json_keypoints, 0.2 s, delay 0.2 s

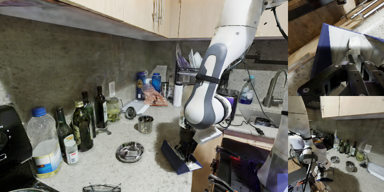R 326 49 18, -3 9 -100, 41 91 7, 11. Camera 220 578 485, 50 -81 -31, -85 -53 2
{"arm": {"points": [329.8, 37.8, 137.0, 320.1, 34.8, 16.4, 332.6, 62.7, 18.6]}}

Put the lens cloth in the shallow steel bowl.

{"arm": {"points": [327.5, 31.9, 156.5, 320.8, 32.8, 36.3, 329.1, 51.0, 37.6]}}
